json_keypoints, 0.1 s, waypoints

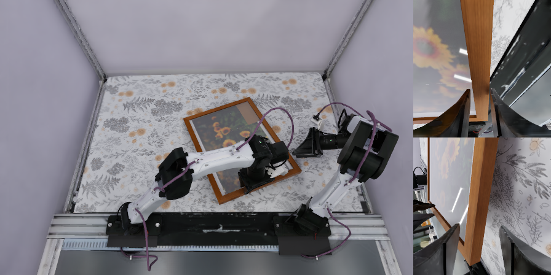R 263 -316 83, 20 85 -49, 21 -53 -82, 50. L 117 -106 92, -13 -11 -98, -92 -35 16, 23. Camera -158 19 959, 49 2 -87, 1 -100 -2
{"right": {"points": [239.7, -418.0, 142.1, 256.0, -298.0, 111.5, 270.6, -334.9, 54.0]}, "left": {"points": [132.6, -92.7, 210.1, 96.9, -113.9, 95.5, 136.9, -98.8, 88.4]}}

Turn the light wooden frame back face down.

{"right": {"points": [239.5, -418.0, 141.8, 256.1, -298.0, 111.3, 270.1, -334.8, 53.7]}, "left": {"points": [132.7, -94.5, 208.3, 109.9, -109.9, 91.0, 128.4, -102.7, 88.2]}}
